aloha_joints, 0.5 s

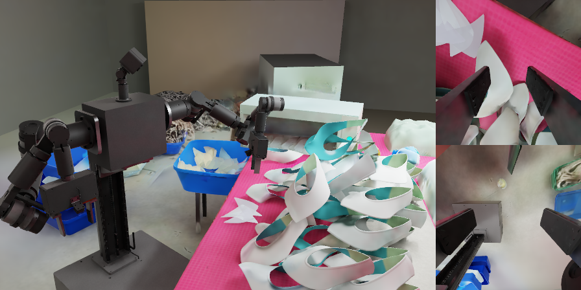R joints 165 -58 55 112 93 -136 -106, 371 -405 180, 3 3 -100, 0 -100 -3, 86. L joints -137 -53 118 -99 117 -119 -87, 442 415 130, 0 -11 -99, -78 62 -7, 45. Torso joints 494. Base. Head 46 46. Camera 1404 -866 827, -64 69 -34, 73 68 0
[-2.384, -0.920, 2.054, -1.728, 2.051, -2.069, -1.526, 0.52, 2.877, -1.015, 0.962, 1.948, 1.621, -2.370, -1.848, 1.00, 0.494, 0.000, 0.000, 0.000, 0.798, 0.797]

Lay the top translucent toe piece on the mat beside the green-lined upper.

[-2.513, -1.320, 2.302, -1.526, 2.223, -2.026, -1.803, 0.68, 2.877, -1.015, 0.962, 1.948, 1.621, -2.370, -1.848, 1.00, 0.494, 0.000, 0.000, -0.001, 0.796, 0.797]
